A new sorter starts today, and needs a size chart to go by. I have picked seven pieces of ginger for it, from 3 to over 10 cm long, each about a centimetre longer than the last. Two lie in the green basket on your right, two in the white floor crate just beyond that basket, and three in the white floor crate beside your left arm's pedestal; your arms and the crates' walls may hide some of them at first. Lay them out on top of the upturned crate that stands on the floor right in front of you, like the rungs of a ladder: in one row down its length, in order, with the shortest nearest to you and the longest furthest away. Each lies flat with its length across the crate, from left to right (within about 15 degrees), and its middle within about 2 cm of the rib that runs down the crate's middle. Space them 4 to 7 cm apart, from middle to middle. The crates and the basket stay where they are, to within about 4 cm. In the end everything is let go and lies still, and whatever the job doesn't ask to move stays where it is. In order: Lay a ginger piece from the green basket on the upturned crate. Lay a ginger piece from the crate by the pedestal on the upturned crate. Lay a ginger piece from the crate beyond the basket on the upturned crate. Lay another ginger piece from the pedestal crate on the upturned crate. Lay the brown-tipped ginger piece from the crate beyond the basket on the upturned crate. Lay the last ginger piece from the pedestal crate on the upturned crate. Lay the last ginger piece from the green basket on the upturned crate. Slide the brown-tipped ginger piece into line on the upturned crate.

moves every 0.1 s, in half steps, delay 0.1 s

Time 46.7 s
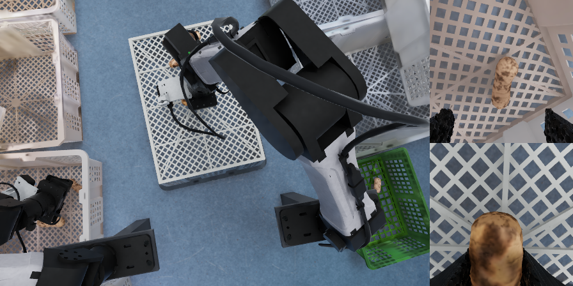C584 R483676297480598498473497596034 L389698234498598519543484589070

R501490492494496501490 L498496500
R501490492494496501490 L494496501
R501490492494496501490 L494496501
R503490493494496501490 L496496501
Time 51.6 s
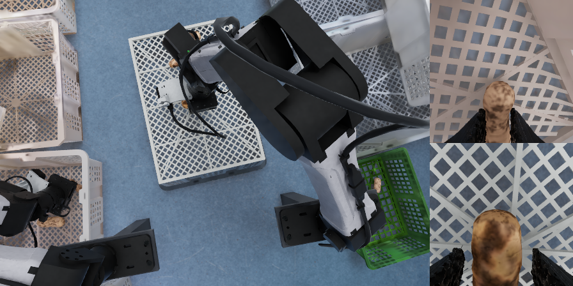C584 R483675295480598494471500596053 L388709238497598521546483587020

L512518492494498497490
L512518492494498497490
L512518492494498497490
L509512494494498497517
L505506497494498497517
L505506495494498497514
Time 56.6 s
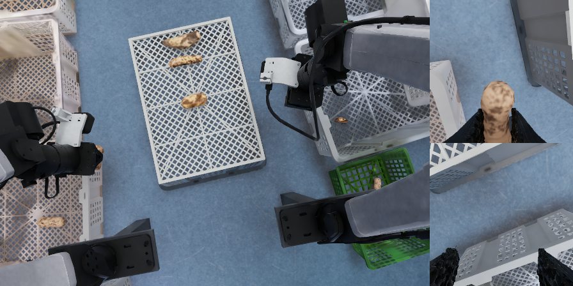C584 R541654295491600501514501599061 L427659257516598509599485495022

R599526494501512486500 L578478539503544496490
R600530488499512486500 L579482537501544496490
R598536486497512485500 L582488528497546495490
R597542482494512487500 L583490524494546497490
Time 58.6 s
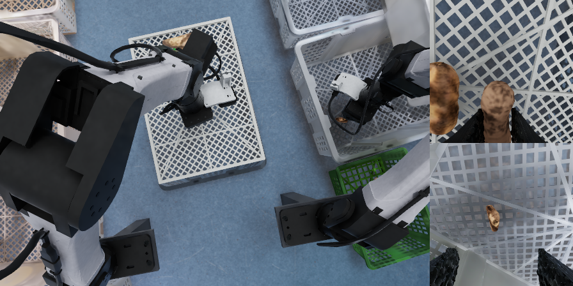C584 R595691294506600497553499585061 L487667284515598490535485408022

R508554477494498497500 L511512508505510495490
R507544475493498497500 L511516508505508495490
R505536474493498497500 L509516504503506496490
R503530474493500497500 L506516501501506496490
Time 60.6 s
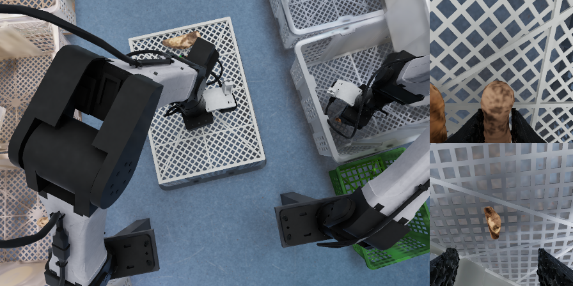C584 R597698292508600496553499585061 L487674283515598488531484406022

R496500497 L504496499
R497500495 L502496500
R496500497 L502496500
R498500498 L502496500
R498500498 L500496500
R496500497 L500496500
R496500497 L500496502
L500496502
L500496502
L500496502
hold
L500496502
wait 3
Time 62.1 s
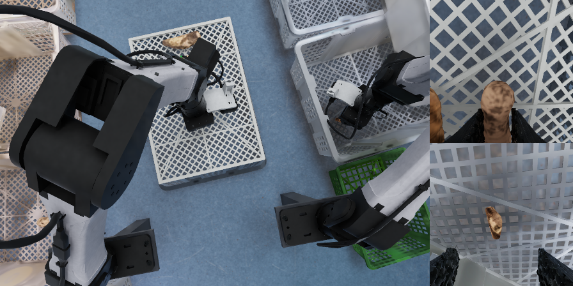C584 R597698292508600496553500585061 L488674282515598487530483406022

R506524501500500498500 L496502501502508500490
R511544504502500498500 L492506500504516501490
R513544507 L492508500504516501490
R519540518507500495500 L494508499504514501490
R527530529511500494500 L494506499502510502490
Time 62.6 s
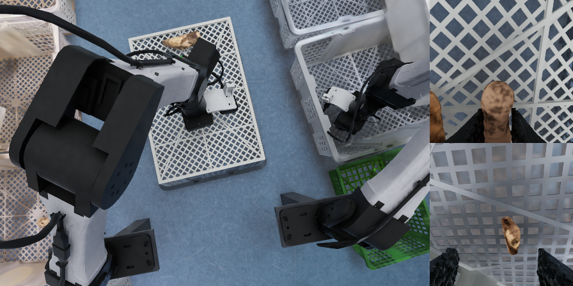C584 R595704288506599491553504585061 L488674282515598487526484405022

R528530534514500492500 L494506499502506502490
R524530525511498494500 L494506499
R521524520509498496500 L494508499
R521520520507498495500 L494506499
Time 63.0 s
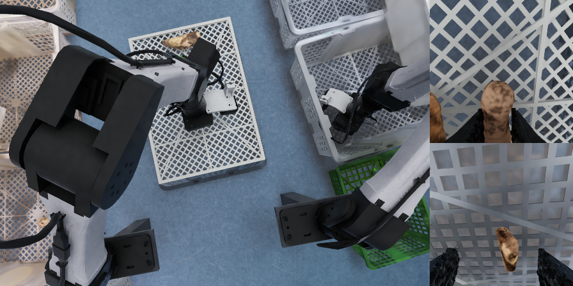C584 R596709288506600493553503584061 L487674282515598487524484404022

R520518522509498496500 L494506499
R520514524509500496500 L494506499
R517510517507500495500 L494506499
R514508515507500495500 L494506499
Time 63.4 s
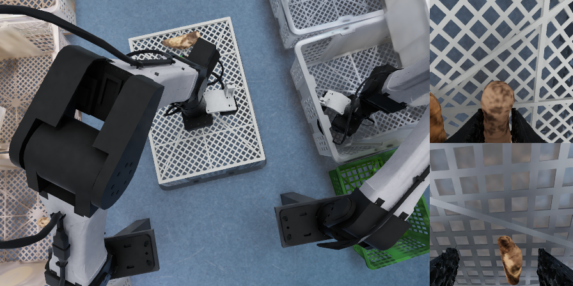C584 R596711288506600492553503585061 L487674282515598487523484404022

R515506517507500495500 L496506499
R515506515507500497500 L496506497
R514506515507500497500 L498506498
R514506515507500497500 L498506498
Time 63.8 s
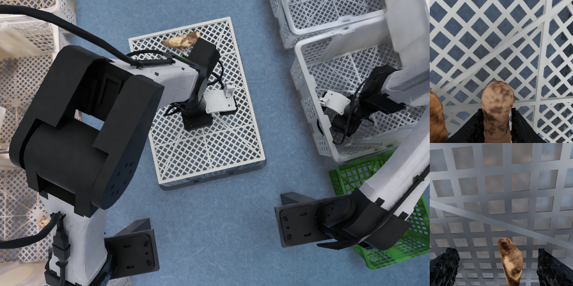C584 R596712288506600493553503585061 L487674283514598488523485404022

R515504517507500495460 L498506498
R515504517507500495460 L498504498
R514504515505498497460 L498504498500500500518
R510502510502498498477 L498504498500500500518
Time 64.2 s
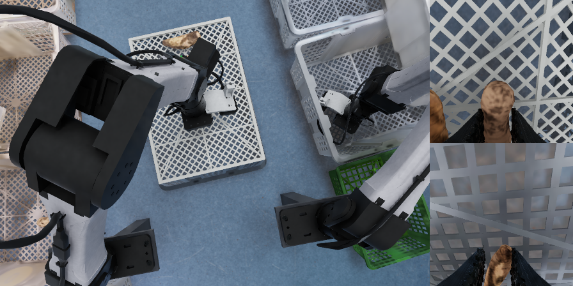C584 R597712289507600494553501585019 L487674283514598488523485404022

R507502507502500498484 L500504498500500500516
R505502507502500498485
R505502507502500498485
R505502507
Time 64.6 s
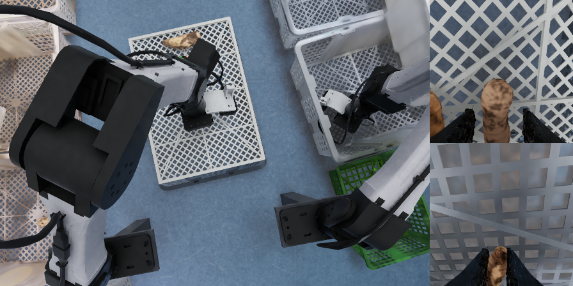C584 R597712289507600494553501585016 L487674282514598488523485404038

R505502507
R505502507
R505502507
R505502507
R505502507
R505502507
R505502507
R505502507
R505502507
R505502507
R505502507
R505502507
R505502507
R505502507
R510488514505500497490 L502480509502500498500
R514476521507500497490 L507458516507500495500
R510442524507500495490 L499412516507496495500
R507410528507500495490 L489364514507492497500
R499384526507502495490 L473360505505482497539
R488376522 L451384489502470498539
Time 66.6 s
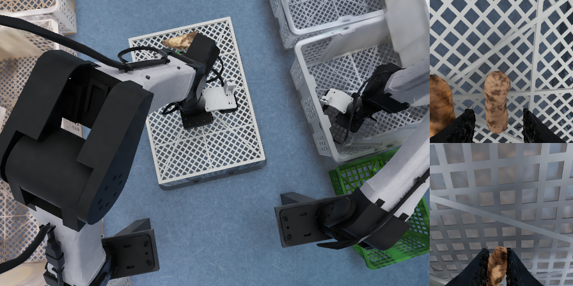C584 R598707290508600496553499585016 L487665284515598491523488404048

R474384507500502502490 L435426465494462501520
R456396488493500505490 L432456453489458502500
R443400479489498506490 L438464460494458501500
R442404475489498506490 L446462472500458498500
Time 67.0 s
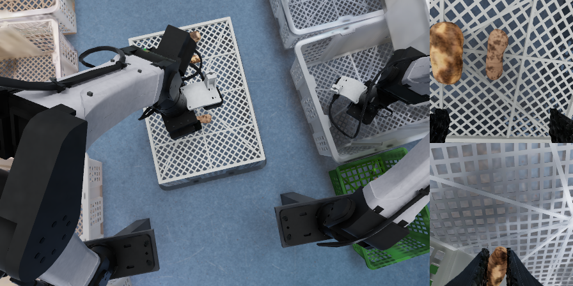C584 R597692294511599500553494585016 L477657279516598492539487409077

R440404474491496504490 L449464480505458497500
R436404470491496504490 L451470489509456498500
R437410468491496504490 L456474496511458496500
R431414465491494504490 L456478498513458496500
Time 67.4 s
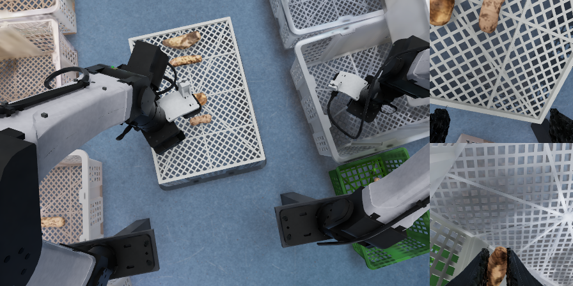C584 R591679293510600500549495587016 L468655271516598491556484419077

R426416462491494504490 L454478497513458498500
R425422457491492504490 L453480499513460498500
R421428457491492502490 L445482498514454499500
R419434454491490502490 L436486492516448501500
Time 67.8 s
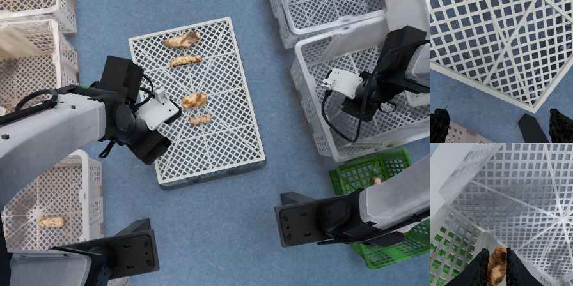C584 R582669291509600500544496590016 L460655266517598494571484431077

R437452458491494502490 L451484501514460501500
R439458456491494502490 L449484503516458501500
R439462456491494502490 L442486503518456501500
R447466457491496502490 L453486501516464503500
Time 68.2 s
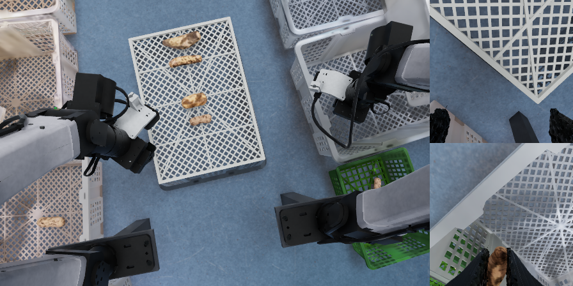C584 R573663289509600500538497592016 L451656261516599499584485448077

R443466459494494501490 L447488500516460503500
R439468456494494501490 L439490499515456505500
R449474458494494501490 L449488503516464503500
R445474457494492501490 L443490499515460505500
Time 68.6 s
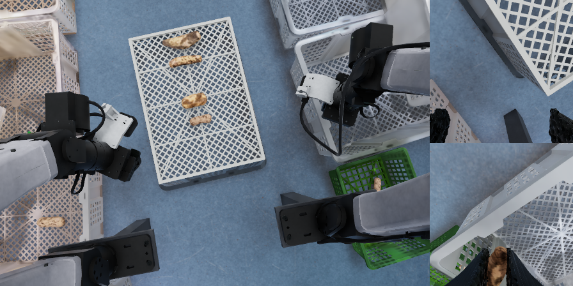C584 R565660286509600500532497595016 L443657256515599503593487466077

R441474454494492501490 L437492498515458505500
R451476456494494501490 L447490502515464505500
R447478456494494499490 L440492497513460507500
R444480453494494499490 L434492496515458509500
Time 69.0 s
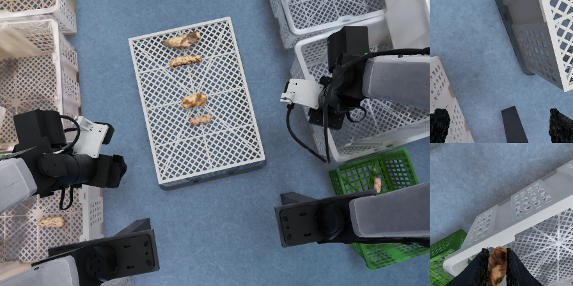C584 R558658284509600500526497597016 L435658252513599507598488485077

R454482455494496499490 L445492500513466508500
R450482454496494499490 L438494494513462508500
R448482454496494499490 L430496491512460510500
R459484456496494499490 L440494495513466508500
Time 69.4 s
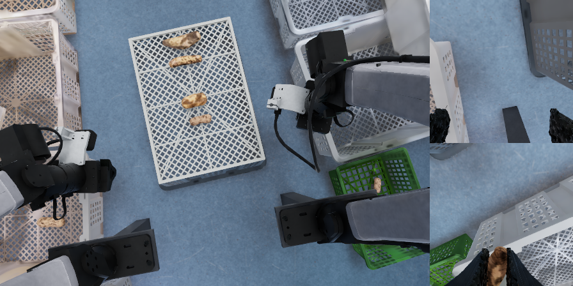C584 R550657282509600501520497598016 L428659247510599510599490504077

R456486455494494499490 L434496494512464510500
R452486452494494499490 L428498491512460512500
R439488448494490499490 L415502478510450512500
R435488445496488499490 L410506471508448512500
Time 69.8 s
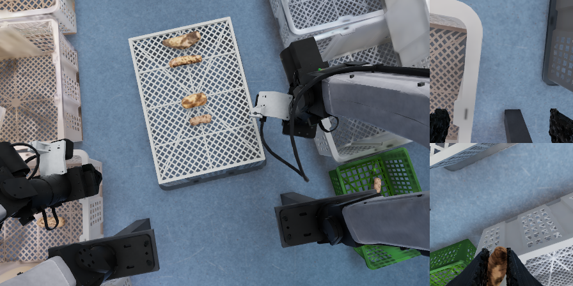C584 R541656279509600501513497599016 L419660243505599514596491526077

R439488446496490499490 L412510469506448511500
R439490446494492499490 L413512467506448513500
R441490446494492499490 L410514469505448515500
R441492448494492499490 L406514468505446515500
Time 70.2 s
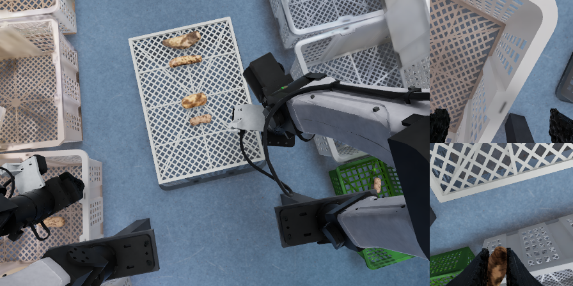C584 R530656274509600503502497600016 L408664236500599514585493552077

R438494452494492499490 L404518470505446515500
R435496455494492499490 L398518471505444519500
R437498454494492499490 L395520472504444521500
R439498454492492499490 L396524468502444521500
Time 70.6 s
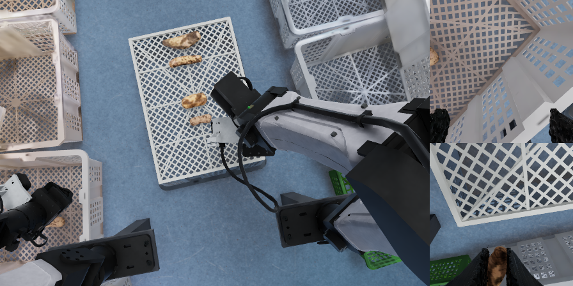C584 R519657270509600505493496600016 L400669229496599512568494573077

R440500452493492497490 L401530465500442520500
R439502454493492497490 L403534462500440520500
R442504452494492497490 L408540458500440520500
R446506451494492497490 L411544455498440520500
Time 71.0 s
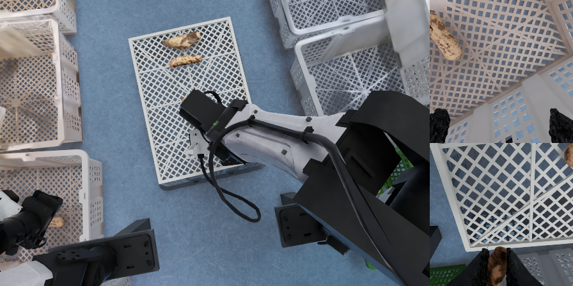C584 R508658266508600505484496599016 L392676222491599508545496589077

R448512452495492495490 L413548453498440522500
R447518456494492497490 L414552451498442522500
R464512465494496497490 L425534464498454520500
R472524474496500501490 L428538470498464520500
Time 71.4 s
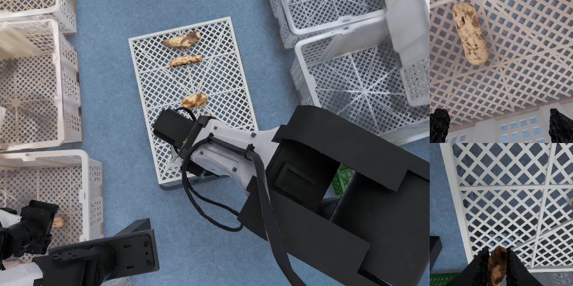C584 R498662261509599505477497597016 L386687215489599503519499598077

R475532483499502504490 L431538477498470520500
R470540486501502506490 L439546478499472516500
R463534489502500511490 L443538477497476516500
R460524495502500513490 L444528481497480516500
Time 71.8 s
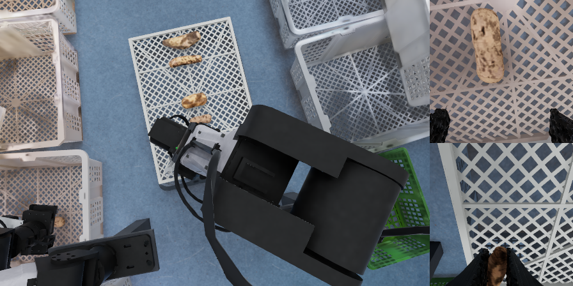C584 R497668259511599504476498597016 L383695212486599501506500600077

R464512495502500513490 L450514485497484516500
R475510493500500508490 L457502488497488514500
R484510489 L461494491498490512500
R490514486498500502490 L463494491498492512500
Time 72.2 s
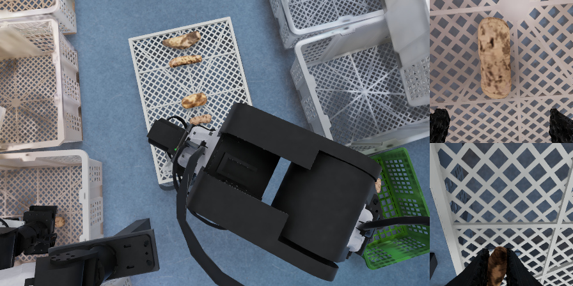C584 R494672260508600506476496597016 L380699211485599500502501600077

R491510484 L465494491500492510500
R493508484498500502490 L467494492498494510500
R495504483498502500490 L471494494498494510500
R499506482496502499490 L480494498499496506500
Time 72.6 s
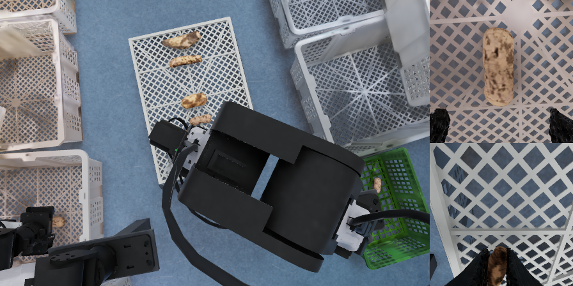C584 R495674260509599505476497597016 L378698210482598499499501600077

R499502482 L488496500
R497498485 L492496500
R494496487 L494496501
R494496487 L498496502
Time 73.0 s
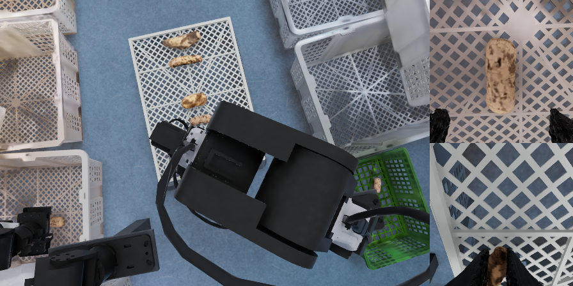C584 R496675259510599505476498597016 L376698210481598498498501600077

R494496487 L498496502
R494496487 L498496502
R494496487
R496496491
R499496496
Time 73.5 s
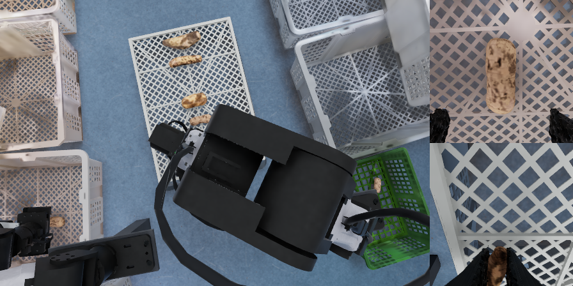C584 R495675258509599504476499597016 L376698210481598498498501600077

R500496498
R502496500
R502496500
R502496500
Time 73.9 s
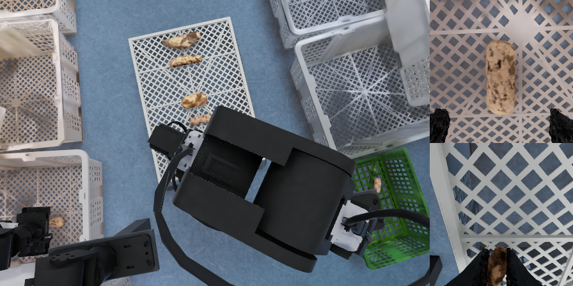C584 R495675257509600503477499597016 L376698210480598498498501600077

R502496500
R502496500 L504502499
R502496500
R502496500
R502496500
R500496500
R498496502
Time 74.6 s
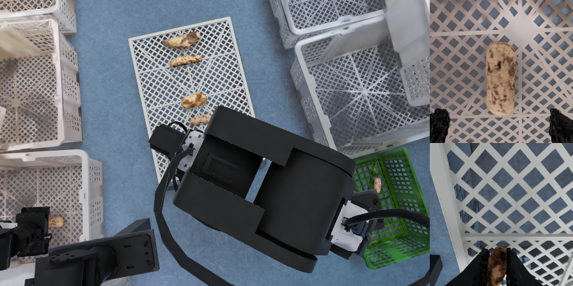C584 R495675257509600503477499597016 L375698210480598498498501600077

hold
hold
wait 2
R502500500500500498520 L488522500500500502500
R502500500500500498520 L478538500
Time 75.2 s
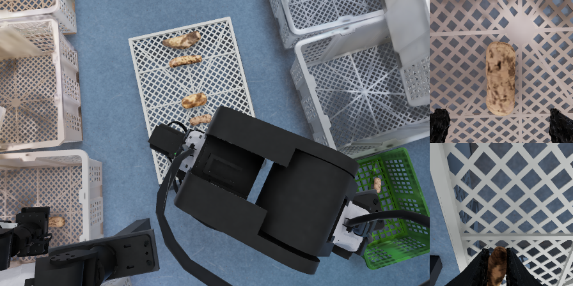C584 R495675257509600503477499597017 L375698210480598498498501600077

R500500500500500498517 L476544500
L490550498
L500548498
L505548497
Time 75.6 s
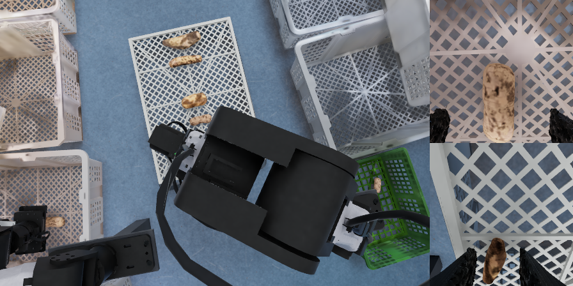C584 R495675257509600503477499597035 L371703210478598498498501600077

L502534498
L502530498
L500528498
L502532498
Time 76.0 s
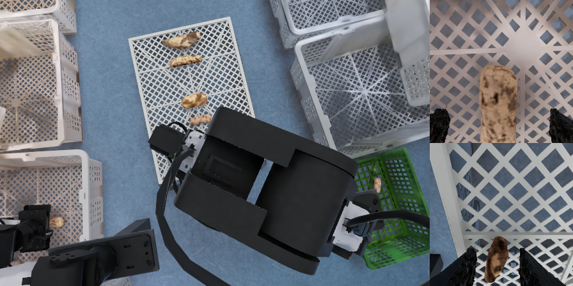C584 R495675257510599503477499597035 L371706210480598498498501600077

L505532497
L505526497
L507522497
L509520498500502500500
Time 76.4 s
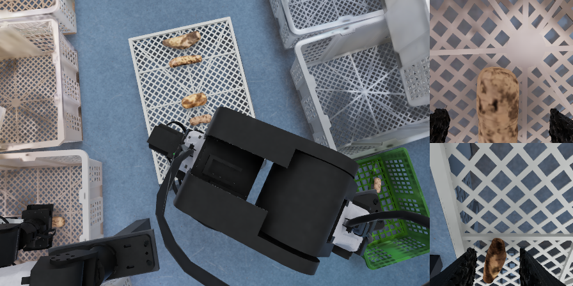C584 R495675257509600503477499597035 L371709210480598498498501600077

L509520498
L509520498
L507518497
L507516497
